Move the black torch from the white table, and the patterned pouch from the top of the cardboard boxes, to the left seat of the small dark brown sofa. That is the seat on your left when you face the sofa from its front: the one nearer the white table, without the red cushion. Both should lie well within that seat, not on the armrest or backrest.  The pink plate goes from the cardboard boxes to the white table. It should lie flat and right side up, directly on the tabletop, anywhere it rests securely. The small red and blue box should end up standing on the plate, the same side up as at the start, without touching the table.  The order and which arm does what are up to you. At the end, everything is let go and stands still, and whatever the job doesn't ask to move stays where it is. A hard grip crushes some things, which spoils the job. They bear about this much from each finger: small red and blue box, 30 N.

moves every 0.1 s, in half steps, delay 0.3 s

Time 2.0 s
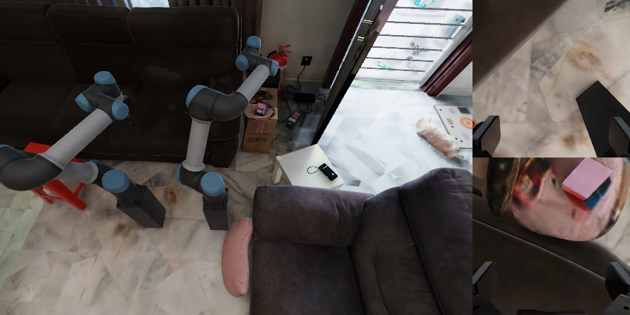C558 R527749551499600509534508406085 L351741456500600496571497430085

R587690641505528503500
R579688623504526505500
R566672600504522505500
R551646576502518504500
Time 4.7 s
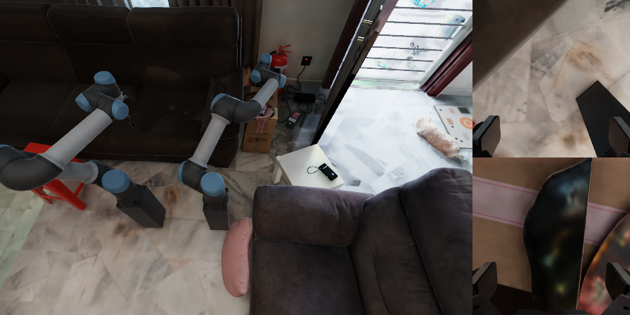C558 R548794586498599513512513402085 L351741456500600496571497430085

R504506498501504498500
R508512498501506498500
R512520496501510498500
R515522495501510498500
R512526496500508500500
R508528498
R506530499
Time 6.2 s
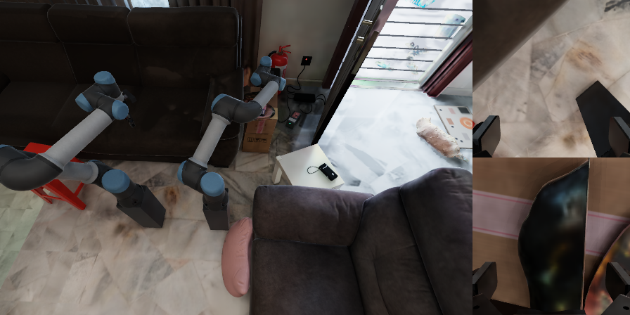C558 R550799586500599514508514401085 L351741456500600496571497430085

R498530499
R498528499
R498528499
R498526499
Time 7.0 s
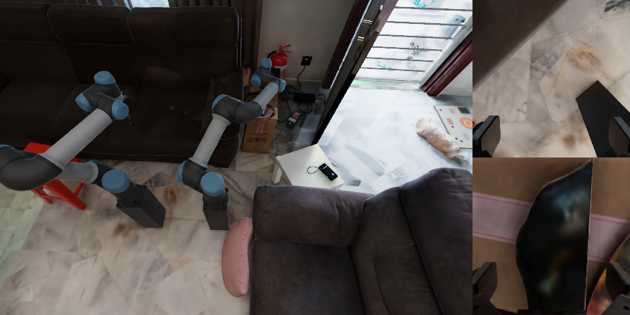C558 R550803586500599514507514401085 L351741456500600496571497430085

R498522499
R497522501
R497524501
R497524501
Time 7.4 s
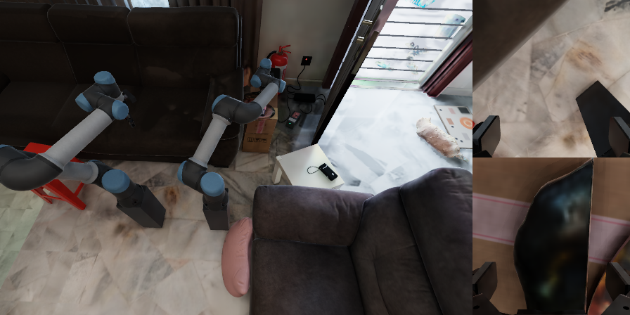C558 R550804586500599514507514401085 L351741456500600496571497430085

R497522501
R497518501
R498516499
R498514499
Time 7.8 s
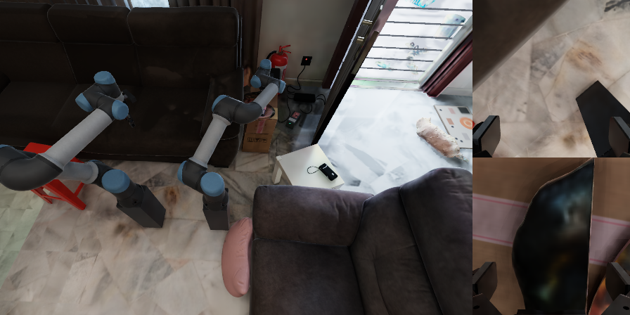C558 R550805587500599514507514401085 L351741456500600496571497430085

R498512499
R498510499
R498508499
R498504499
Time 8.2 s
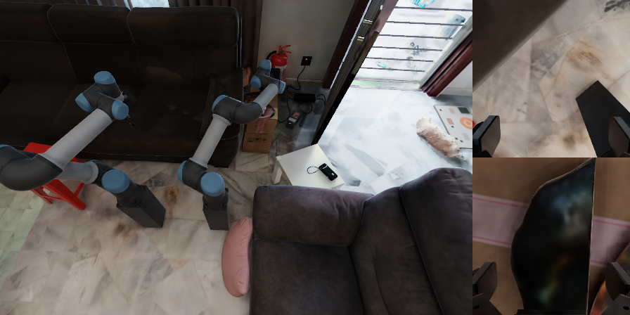C558 R550806587500599514507514401085 L351741456500600496571497430085

hold
hold
hold
hold
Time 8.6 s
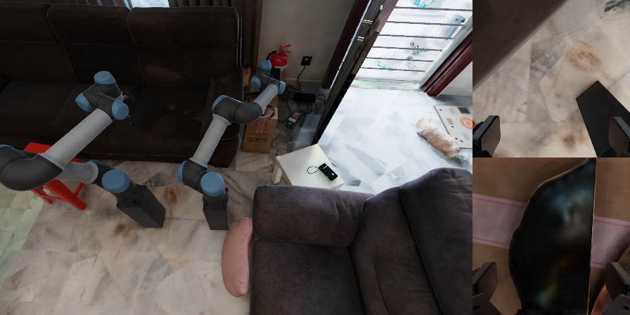C558 R550807587500599514507514401085 L351741456500600496571497430085

R500498500500500500460
R500498500500500500460
R500498500500500500460
hold
R500498500500500500460
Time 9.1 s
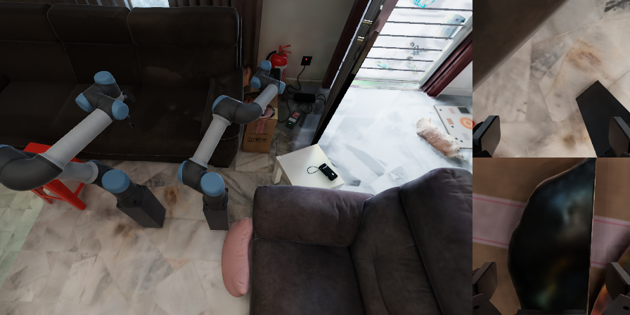C558 R550807587499599514507514401085 L351741456500600496571497430085

R500498500500500500460
R500498500500500500460
R500498500501500498460
R500498500501500498460
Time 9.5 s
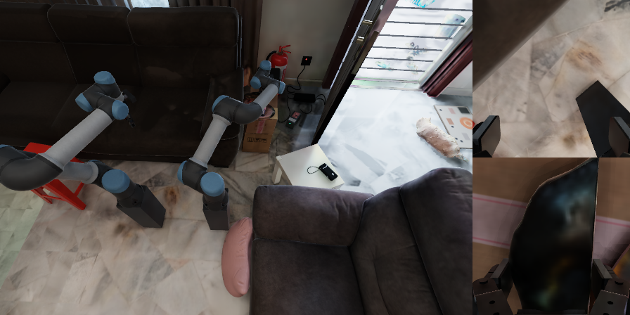C558 R550807586499599513507513401059 L351741456500600496571497430085

hold
hold
hold
hold
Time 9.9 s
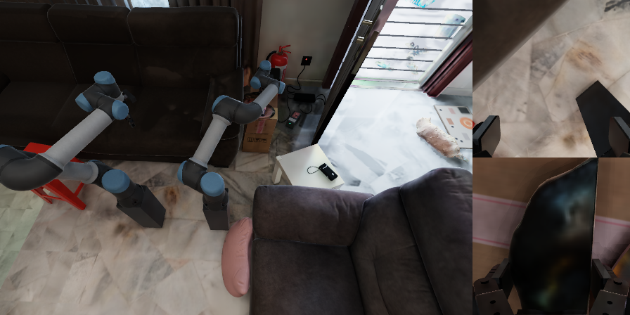C558 R550807586500599513507513401058 L351741456500600496571497430085

R502450494
R502402487
R505378453500504500490
R509366420500510500490
R513370389500514500490
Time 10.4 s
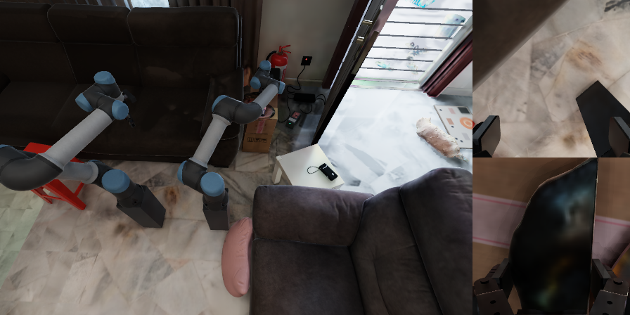C558 R550806586500599513507513401058 L351741456500600496571497430085

R514376368500518500490
R512406393503514499490
R513408389503516499490
R513406384503516499490
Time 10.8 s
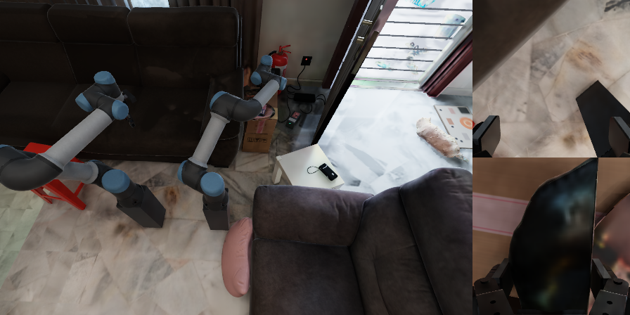C558 R550792578500599513504513401058 L351741456500600496571497430085

R515400374503518499490
R515392364501520498490
R516388358501520498490
R513412389501516498490
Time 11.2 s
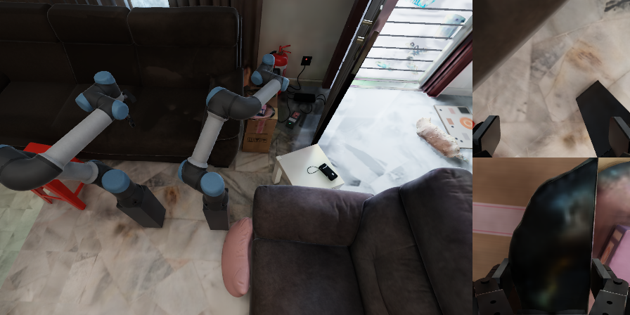C558 R552781565501599513498513401058 L351741456500600496571497430085

R514412387501516498490
R513410384501518498490
R514402373501518498490
R516394362502520501490
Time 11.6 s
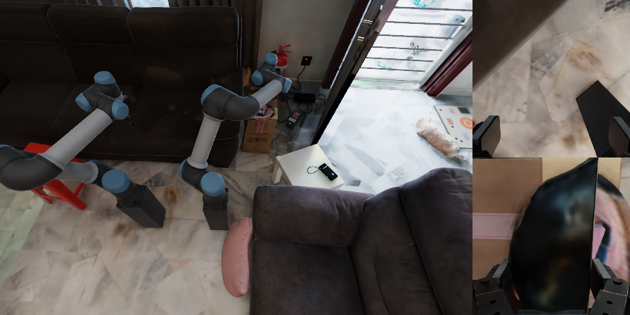C558 R553770549502599513490513401058 L351741456500600496571497430085

R515390357502520501490
R513414389502516501490
R511414388500516500490
R512412383501518498490
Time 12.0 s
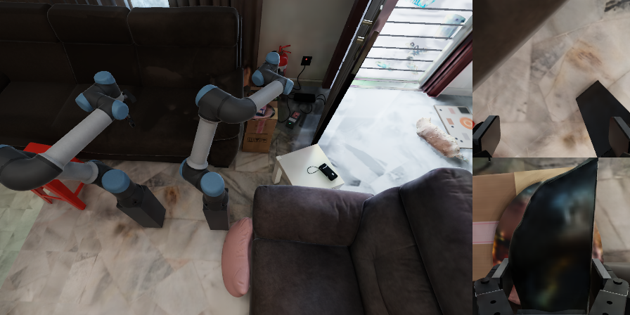C558 R555759534503599513483513402058 L351741456500600496571497430085

R510430408501514498490
R506448432501510498490
R505468460
R503482478
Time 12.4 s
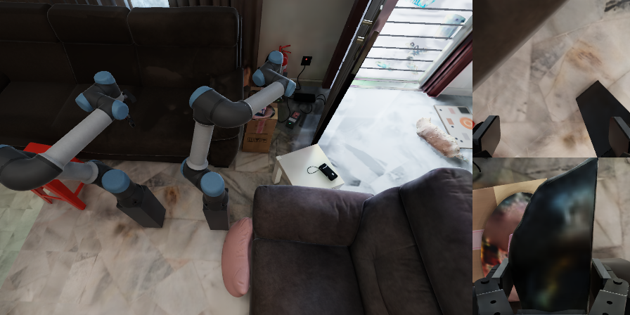C558 R556749521504599513476513404058 L351741456500600496571497430085

R502488489
R502492494
R502494497
hold
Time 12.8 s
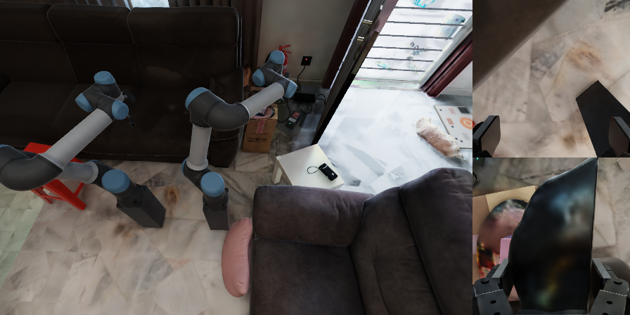C558 R556744514504599513473513405058 L351741456500600496571497430085

hold
hold
hold
hold
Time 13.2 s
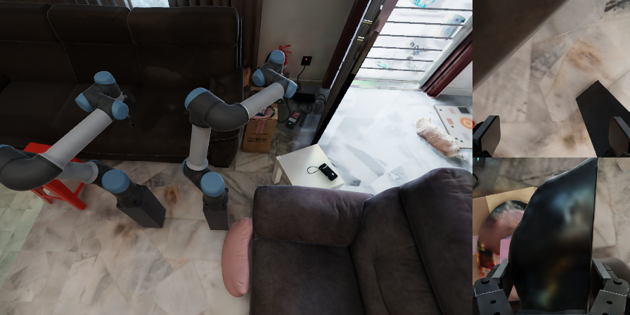C558 R557743514505599513473514405058 L351741456500600496571497430085

R507502497
R528502480500504500490
R558500454500510500490
R597500420500518500490
R636498379500526500490
R668498337500532500490
R695498293500538500490
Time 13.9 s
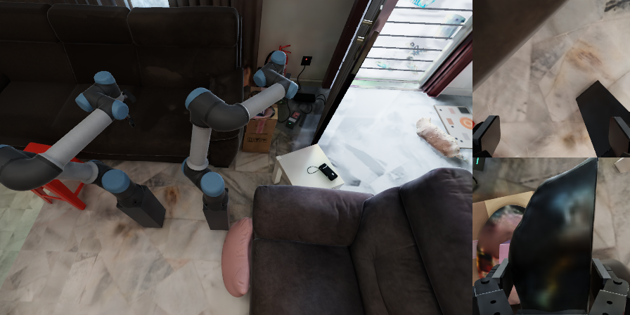C558 R560743511505599513472514405058 L351741456500600496571497430085

R655498329500532500490
R662498295502536501490
R667498258502542501490
R631500299502534501490
